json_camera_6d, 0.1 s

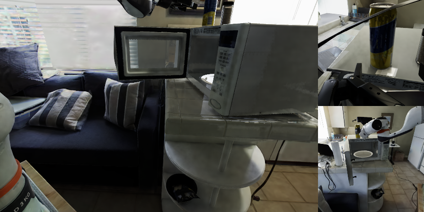R 147 -447 716, 90 8 43, 36 41 -84, 86. Camera 863, 3 -90 -43
{"arm": {"position": [0.147, -0.447, 0.716], "rotation": [0.242, -0.908, -0.342, 0.362, 0.412, -0.836], "gripper": 0.086}}

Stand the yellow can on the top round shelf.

{"arm": {"position": [0.147, -0.445, 0.720], "rotation": [0.261, -0.904, -0.340, 0.335, 0.415, -0.846], "gripper": 0.087}}
